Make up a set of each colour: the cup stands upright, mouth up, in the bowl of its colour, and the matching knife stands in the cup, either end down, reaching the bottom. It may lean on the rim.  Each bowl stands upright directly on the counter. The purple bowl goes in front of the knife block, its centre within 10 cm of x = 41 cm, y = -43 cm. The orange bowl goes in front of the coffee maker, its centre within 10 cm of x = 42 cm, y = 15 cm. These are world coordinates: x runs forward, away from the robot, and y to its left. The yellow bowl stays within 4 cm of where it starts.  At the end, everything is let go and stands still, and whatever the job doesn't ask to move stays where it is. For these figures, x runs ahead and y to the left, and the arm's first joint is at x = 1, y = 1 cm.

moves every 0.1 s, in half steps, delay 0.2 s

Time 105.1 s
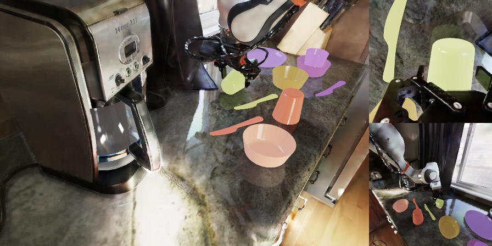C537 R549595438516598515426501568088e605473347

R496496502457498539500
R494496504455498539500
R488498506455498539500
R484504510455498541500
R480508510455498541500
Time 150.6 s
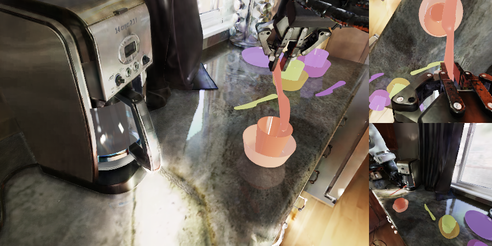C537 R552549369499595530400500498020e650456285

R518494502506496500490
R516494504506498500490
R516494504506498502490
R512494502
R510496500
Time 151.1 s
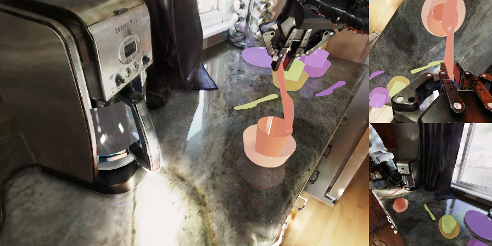C537 R553548368499595532400500496020e652457283

R506496498
hold
hold
hold
R496502502
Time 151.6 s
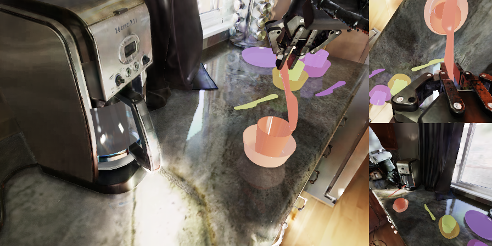C537 R555548368498594534400500495020e654458282

R496502502
R496502502
R496502502
R496502502
R496502502
R496502502
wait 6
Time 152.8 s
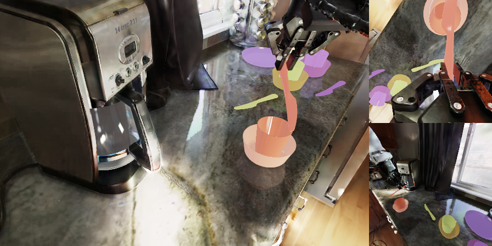C537 R555548368498594534400499495019e654457282

hold
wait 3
R504490514516500500490
R505480528530500499490
R503476536542500501490
R505478534550500503490
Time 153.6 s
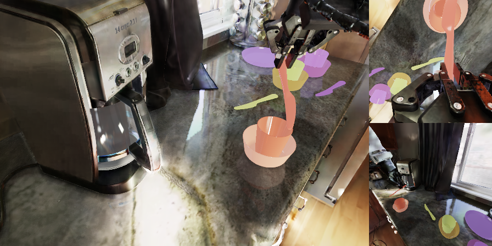C537 R554547370498593537400500495019e654458282

R511486528552500503490
R515494522554500503490
R520522496552500503490
R521548471548500503490
R525542469534500503490
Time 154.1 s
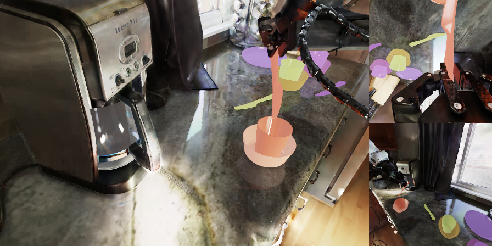C537 R552544377497579562400500495019e650460274

R527548467534500503490
R527550467536500503490
R523544475532500501490
R524546483524500501490
R522542495518500502490
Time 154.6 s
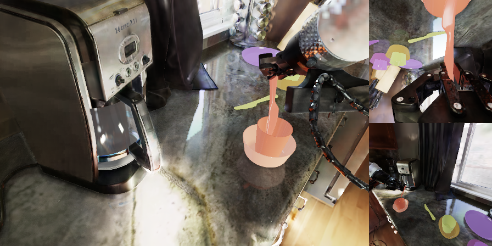C537 R552555369496565576400500495019e646466263

R518538502512500502490
R516536502510500502490e477518477
R514526504508500500490e484512484
R512522504506500500490
R510516502
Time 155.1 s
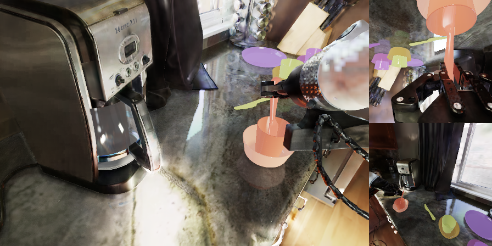C537 R554563366496558581400500495019e642470256

R508512504
R508510504502500500526
R508510504502498500526
R508508504502498500526
R508508504502498500517
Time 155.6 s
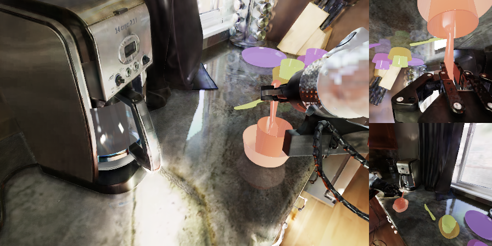C537 R554564366496557582400500495024e641470256

R510506504502500500507
R508502504
R504496502
R502494502
R500494502
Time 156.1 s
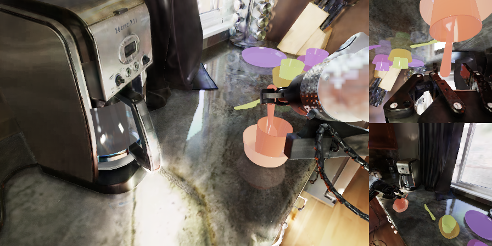C537 R555566366496557582400500495045e641471256

R500494502
hold
hold
R502484480
R501466462
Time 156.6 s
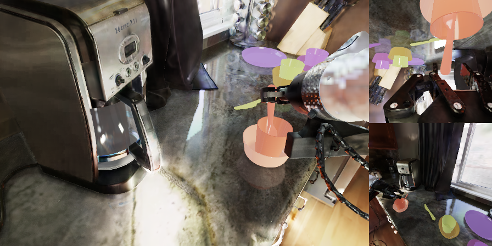C537 R555565367496556583400500495045e641471255

R505450444
R506440432
R501420454490486496523
R496402480480472494523
R500402510474462491520e620488567
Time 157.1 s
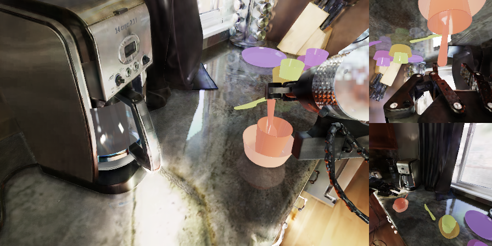C537 R554558360494555583400498494047e652472256

R509414524470458489510
R515438532468452487500
R519454538468450485500
R527472543470448483500
R531486547470448483500
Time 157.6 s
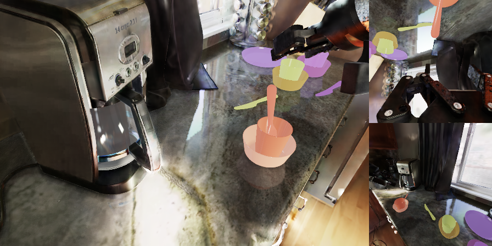C537 R554538364477565572404498471069e671471265

R535500553470448481500
R539508557470446481500
R542518561471448479500
R546526563473448477500
R533528545477460479500
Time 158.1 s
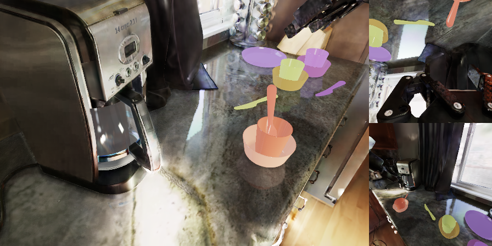C537 R560532374465576555415499447069e683470279

R533536545477462479500
R537542549477460477500
R535544545479464476500
R539548551479464476500
R541552555479462474500
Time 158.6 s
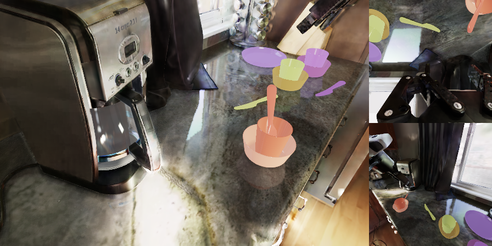C537 R570534387460583538432501426069e691471292

R539552553479464474500
R543556555479462474500
R545558557481460474500
R545558555481462474500
R547562557483462474500
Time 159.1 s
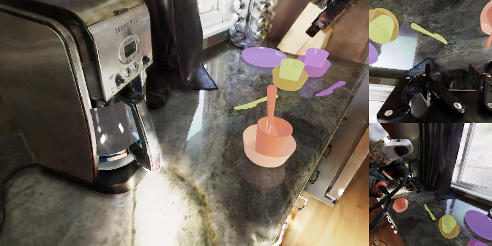C537 R579540397463589525448502415069e691470302

R549564557483462474500
R549562555483462474500
R551564555485462472500
R553564557485460472500
R553562553487462472500
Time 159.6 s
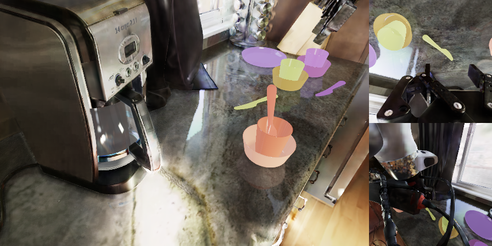C537 R588548408469594514467503406069e689468312

R557562553489462472500
R559564555489460470500
R557560549491464470500
R563560550493462468500
R567562552495460466500
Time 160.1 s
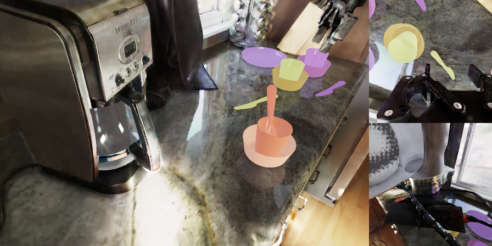C537 R598557418478597505487502401069e683466321

R563554544495464470500
R567556544497460468500
R571556544499456466500
R559544535497464470500
R561544531499462470500
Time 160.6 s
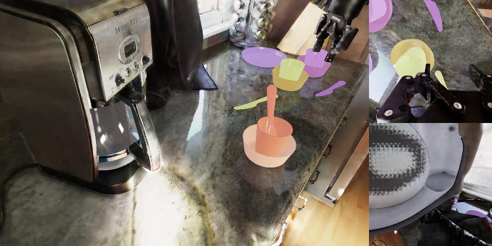C537 R607567426490599502508503400069e677465329

R561540529501462470500
R555534525501466474500e454488519
R551532521501466474500e458488515
R546528519503468476500
R542524517505470476500
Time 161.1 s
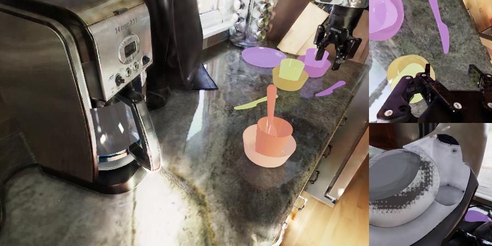C537 R616575430502600503529502404069e673464334

R536522513504474480500
R532522507504476482500
R530520503504476482500
R530520499504476484500
R532520497504476484500
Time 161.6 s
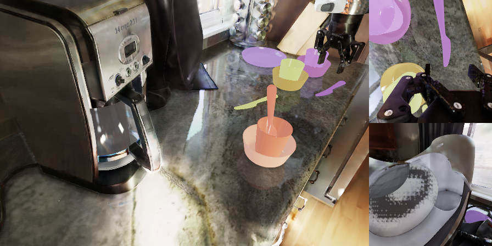C537 R621579432510599507543502410069e671464334

R534518497504476484500
R530514497504482486500
R524510497502488488500
R520506500500492490500
R518502502500492490500
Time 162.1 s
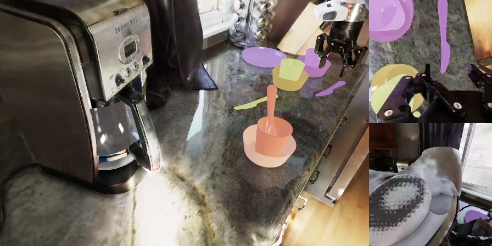C537 R623581431514598512553503415069e670463334

R518502502500494490500
R518502502500494492500
R516502502500496492500
R512502500
R508502500
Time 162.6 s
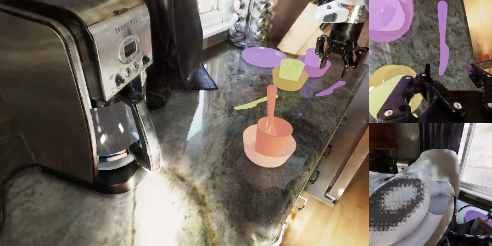C537 R624582431516598512555502416069e669462333

hold
hold
hold
hold
hold
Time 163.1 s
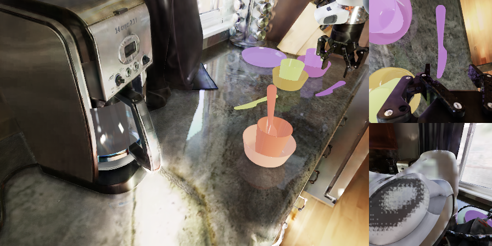C537 R626582431519597513556500417069e667462333

R502530506
R506558510
R510584512498500502500
R504566510
R498554508
R492546510
R490538512
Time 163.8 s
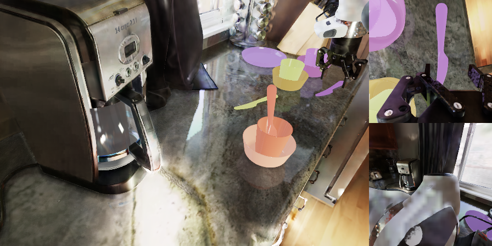C537 R629592432518598512557499418069e667464338

R490532510500504504500
R488522512500506506500
R488514514500506506500
R486508514502506504500
R486504514502506504500
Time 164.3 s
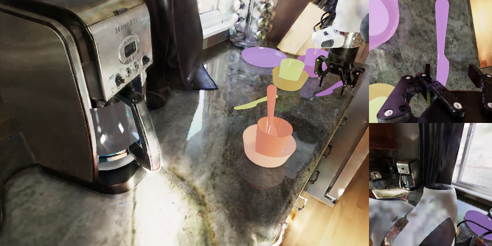C537 R630598432519598512558499418069e667466342

R486500514502506504500
R486500514502506504500
R486500514502506504460
R488500510500504502460
R492502506500502502460
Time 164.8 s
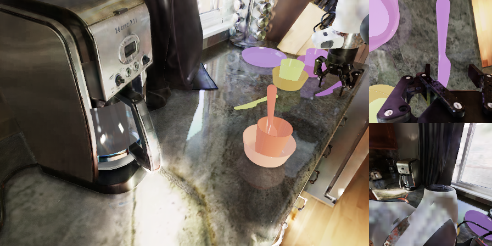C537 R630599433518598512557500418067e668466343

R498502502500502500460
R502500500498500500460
R504500498498500498465
R504498498498500498475
R502498498498500498479
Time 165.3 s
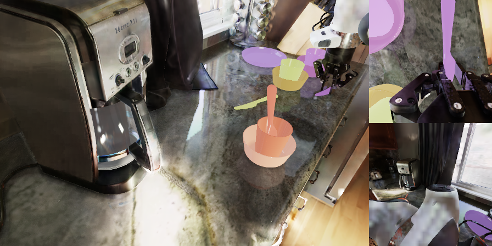C537 R628599434516598512556501417024e669467344

R502498498500500498479
R500498498500498498479
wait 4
R502476498
R502454498
R504448500498516502490
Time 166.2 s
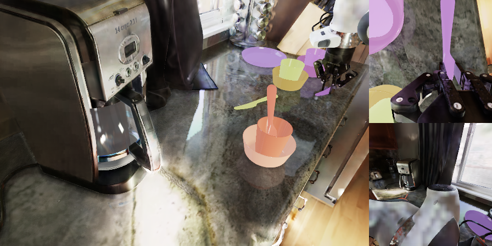C537 R628599434517598512556500417022e669467344

R508452500496534506490
R510458502494546508490
R506462504494552508490
R504462508494556510490e498496494
R502460510496558510490e500498496
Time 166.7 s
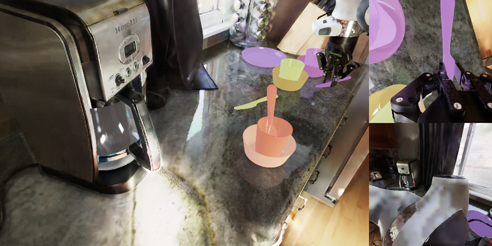C537 R628592435516598508543500410022e668466342

R500460516496558512490
R498460518496558512490
R497460522496558514490
R495458526498560516490
R493458530498560516490
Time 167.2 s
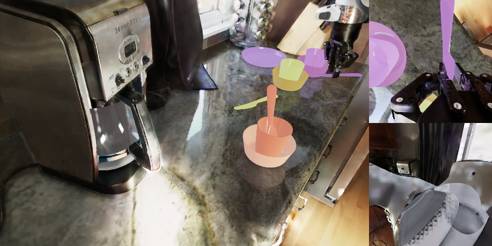C537 R629585438512599501511500401022e668466342

R495460532500560516490
R495460534500558514490
R495460536500558514490
R495460540500558514490
R495458542502560514490
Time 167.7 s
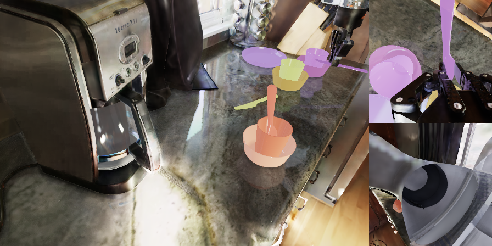C537 R629578444504600499476500403022e668466342

R495458544502560512490
R495456544504558512490
R497456546504558510490
R497454546506558510490e490498502
R499454548506560510490e486496502
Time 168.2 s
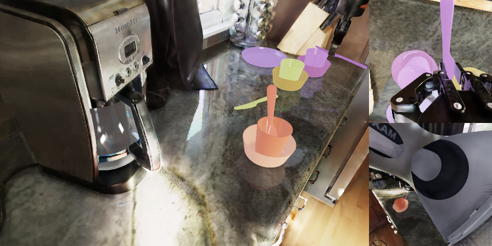C537 R629571451496600501444499417022e668466343

R497454548508560510490
R497456550510560510490
R497456550510558508490
R499456550512558506490
R499456550514560506490
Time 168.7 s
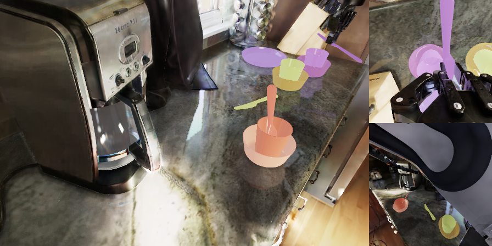C537 R629565459492599506419498442022e667466344

R501456548514560504490
R501456546514560504490
R503456544516560502490
R503456542516560502490
R503456538516560500490
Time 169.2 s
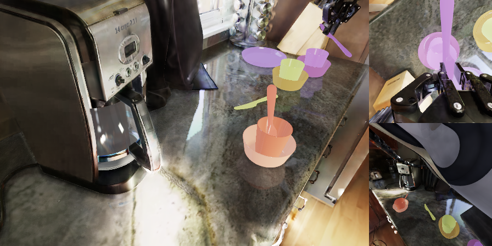C537 R629560466493599514405497470022e664466344

R505458536516558500490
R505460534518558498490e464486491
R509462532518558496490
R511466530518558494490
R511470528518558494490
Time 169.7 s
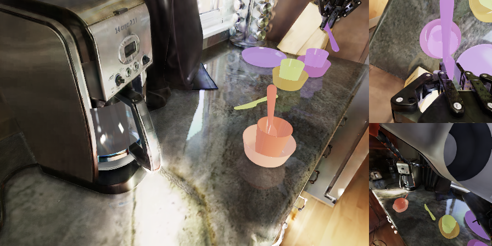C537 R628556472498598521400497505022e659464344

R509472524518558494490
R508472520520558494490
R508472516516542494490
R508474512512524496490
R510474510510512498490
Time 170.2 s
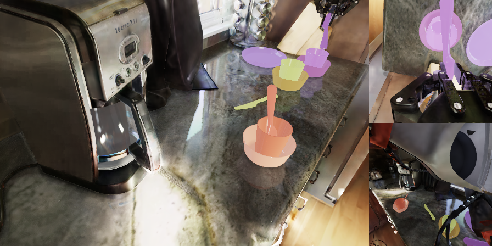C537 R629554475510596527409498542022e654464345

R512476510508508498490
R510476510508506498490
R508478510508504498490
R504480508506502498490
R502486504
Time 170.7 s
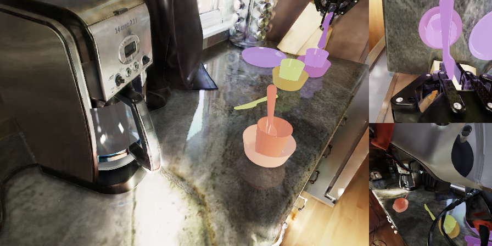C537 R630553476513595528413498548022e652463345

R500494502
hold
hold
R500504500
R498504500
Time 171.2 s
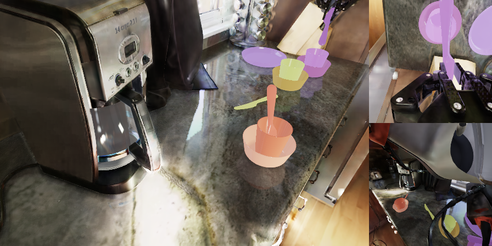C537 R630551476514594530413498549022e651462344

R498504500
R498504500
R498504500
R498504500
R498504500
R498504500
R498504500
R498504500
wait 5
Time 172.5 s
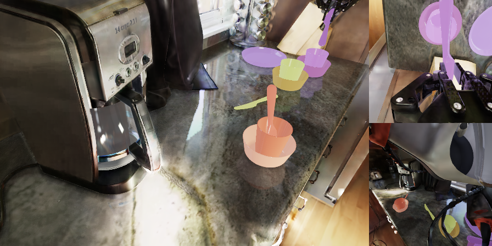C537 R630551476514594530413498549022e651462344

hold
R506490514514500494490
R513484528528500485490
R521484535539502479490
R527484533543504475490
R527488523543504475490
R526490517545504475490
R514516494543504475490
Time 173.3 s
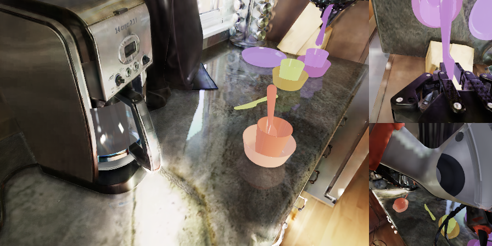C537 R631550484521585548412495547022e651462344

R503540470539504477490
R499532466526504485490
R495538460526504487490
R497536460530504487490
R503530464526504487490
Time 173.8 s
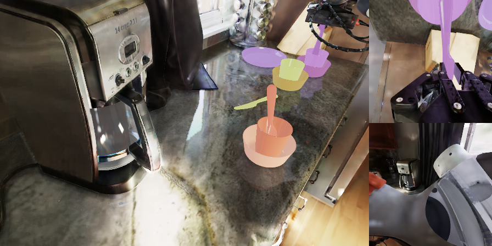C537 R631558484531569566411496546022e648462345

R507534470518506490490
R510530480512506492490
R512526488510506494490
R512528492508504496490e512508512
R514524496506504496490e516508514
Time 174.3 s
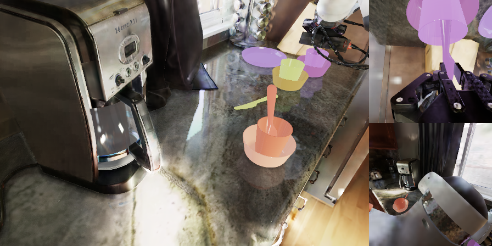C537 R629567478534559573411495546022e647463345

R512520498504504498490
R514510500
R514502502
R514498502504504498524
R512498502502504498524
